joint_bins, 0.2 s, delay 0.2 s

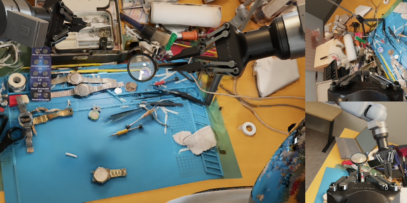R joints -3 31 -14 120 44 -29 -57, 360 8 368, 3 85 -52, 95 13 28, 15. L joints 3 -19 29 -108 -10 -3 45, 526 152 252, 46 -64 -62, -68 21 -71, 5. Camera -7 201 947, 44 -22 -87, -10 -97 20

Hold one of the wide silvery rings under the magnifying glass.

128 128 128 128 128 128 128 0 144 146 134 114 161 108 71 0
